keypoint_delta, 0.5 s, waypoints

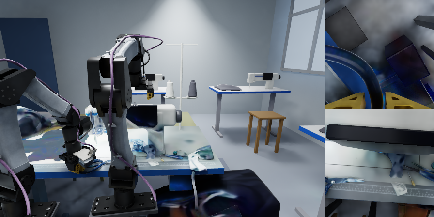R -115 166 790, -5 89 46, 99 -1 13, 93. L -347 453 687, 12 99 -5, -51 2 -86, 11. Camera 467, 0 26 96, 100 0 0

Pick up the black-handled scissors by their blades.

R500500500 L501499503493501491508499517
